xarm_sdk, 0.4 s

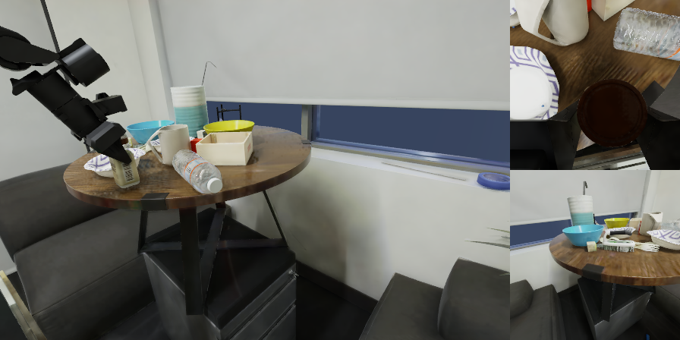R 321 -64 72, 49 -8 -87, -16 -99 0, 41. Camera 76 -619 230, 74 56 -36, 59 -81 -5
arm.set_servo_cartesian([321.3, -63.8, 72.3, -180.0, -29.7, -9.5])
arm.set_gripper_position(404)

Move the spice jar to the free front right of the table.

arm.set_servo_cartesian([321.9, -64.5, 64.7, -179.9, -29.5, -9.6])
arm.set_gripper_position(702)
